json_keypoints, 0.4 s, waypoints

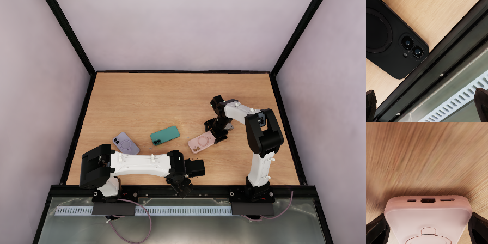R 289 -147 18, -13 24 -96, -87 -49 0, 76. L 39 30 81, -1 1 -100, -75 -67 0, 93. Camera -162 10 962, 49 -1 -87, 0 -100 1
{"right": {"points": [305.3, -175.6, 133.2, 331.3, -123.7, 17.7, 247.3, -170.8, 17.7]}, "left": {"points": [39.7, 28.6, 201.0, -3.4, -7.7, 80.9, 81.1, 67.7, 81.2]}}

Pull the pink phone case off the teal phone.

{"right": {"points": [305.0, -176.0, 133.2, 338.7, -119.5, 18.0, 239.8, -175.0, 17.6]}, "left": {"points": [39.8, 28.6, 201.0, -2.9, -7.6, 80.8, 81.6, 67.8, 81.3]}}
